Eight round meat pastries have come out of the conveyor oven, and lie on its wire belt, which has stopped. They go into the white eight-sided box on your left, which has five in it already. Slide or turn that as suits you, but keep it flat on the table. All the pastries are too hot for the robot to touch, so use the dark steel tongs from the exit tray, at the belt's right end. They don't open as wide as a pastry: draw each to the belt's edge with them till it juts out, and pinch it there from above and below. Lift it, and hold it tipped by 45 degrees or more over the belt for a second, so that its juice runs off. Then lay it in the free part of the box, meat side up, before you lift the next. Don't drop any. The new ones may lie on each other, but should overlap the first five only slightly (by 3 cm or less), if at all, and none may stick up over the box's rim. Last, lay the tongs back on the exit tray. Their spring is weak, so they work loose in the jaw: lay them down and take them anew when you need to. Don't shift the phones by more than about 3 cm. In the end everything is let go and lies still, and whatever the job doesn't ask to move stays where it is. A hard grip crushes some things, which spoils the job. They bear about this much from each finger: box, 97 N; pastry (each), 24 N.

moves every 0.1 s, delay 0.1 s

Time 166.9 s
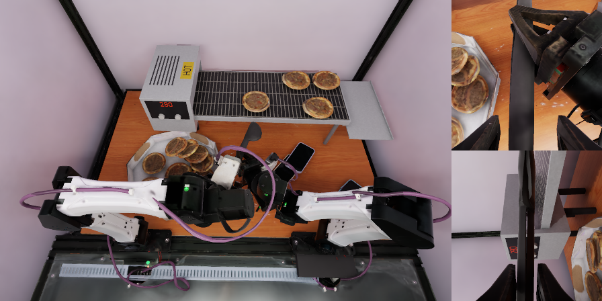C559 R505655346458505591500600494014 L500655315530569566593493465042

L497503504504499503500
L498500503503500502500
L499499502
hold
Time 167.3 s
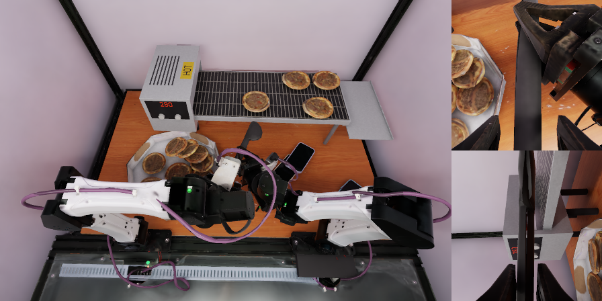C559 R506655347458504591499600495014 L499656316528568568594497465042

hold
hold
hold
R499497505 L493488492499505501500
R498495511499499500490 L486477485500509503500
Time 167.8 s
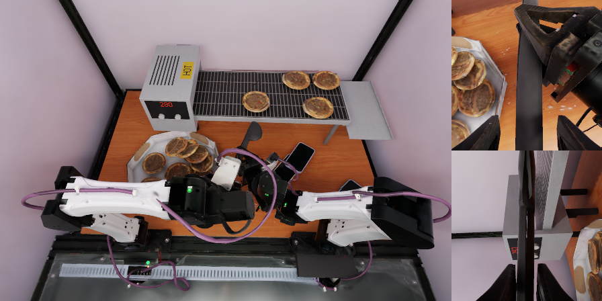C559 R506655346458504591499600495014 L499656316528567569594498465042

R498495511 L485476484500510503500
R497494515499498499490 L484465480499512502507
R495491518498497500490 L484459478499513501507
R494489520498497500490 L484458476499514501500
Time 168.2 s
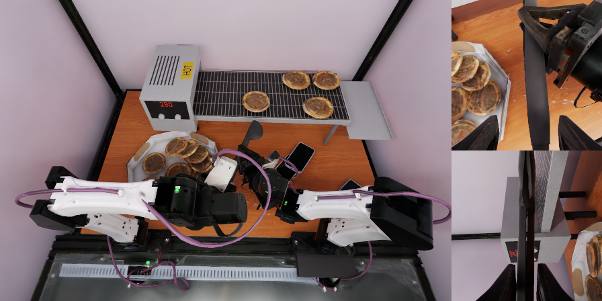C559 R506656349459505591500600494014 L496650314531567567591500458046

R494487520494494501490 L485463477498513501500
R494489517490490502490 L486470480498511501500
R498484519484485504490 L490480486498508501500
R503477521480483507490 L493488488498506501500
